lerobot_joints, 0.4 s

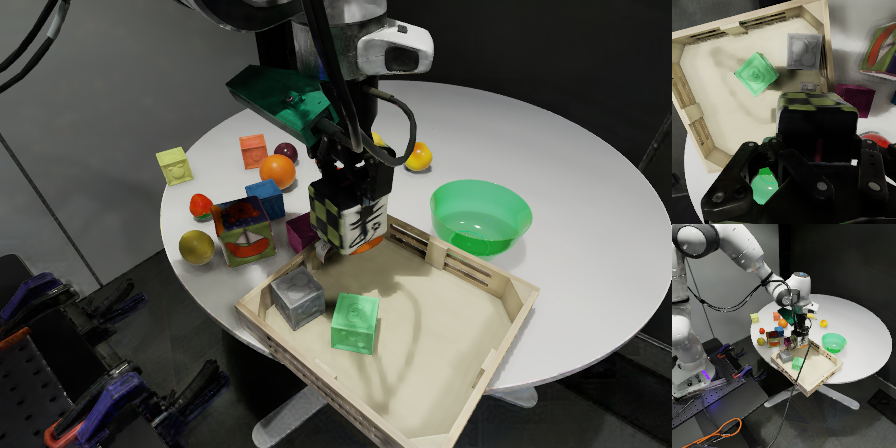R joints -19 14 -1 -130 -2 145 -6, 513 -190 159, 2 -2 -100, 22 97 -2, 68. Camera 210 -436 461, 56 50 -66, 64 -77 -2
{"j1.pos": -19.4, "j2.pos": 14.1, "j3.pos": -0.7, "j4.pos": -129.5, "j5.pos": -1.6, "j6.pos": 145.4, "j7.pos": -5.7, "grip.pos": 78}

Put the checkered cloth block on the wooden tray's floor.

{"j1.pos": -24.1, "j2.pos": 22.5, "j3.pos": -0.3, "j4.pos": -118.3, "j5.pos": 0.2, "j6.pos": 140.9, "j7.pos": -16.9, "grip.pos": 32}
